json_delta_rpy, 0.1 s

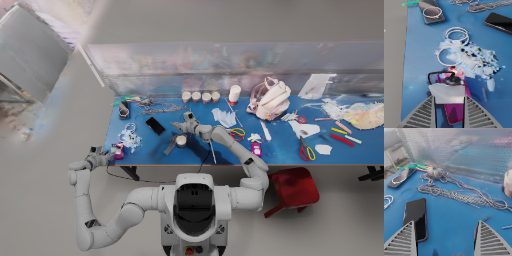R 578 112 142, 60 55 -58, 57 -80 -18, 91. L 358 553 98, 61 -10 -79, -18 -98 -1, 42. Camera -125 -2 1328, 48 1 -88, 0 -100 -1

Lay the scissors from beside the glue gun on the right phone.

{"right": {"position": {"x": -1.1, "y": -13.1, "z": 3.4}, "rotation": {"roll": 0.8, "pitch": -0.5, "yaw": 0.8}}, "left": {"grip": 0.36}}
